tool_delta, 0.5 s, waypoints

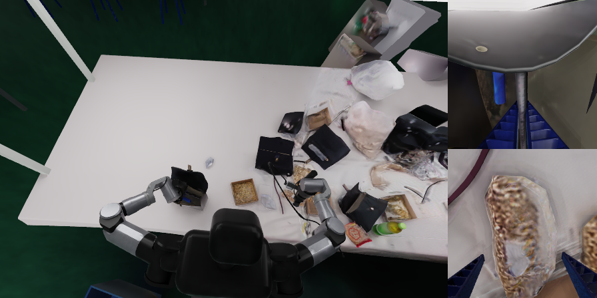R 483 1317 330, -6 100 4, 55 0 84, 99. L -228 1258 342, 9 97 22, 35 -23 91, 11. Camera 1338, 1 89 46, 100 -1 0

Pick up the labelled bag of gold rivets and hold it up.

R500501504500499501501 L500500500500500500489
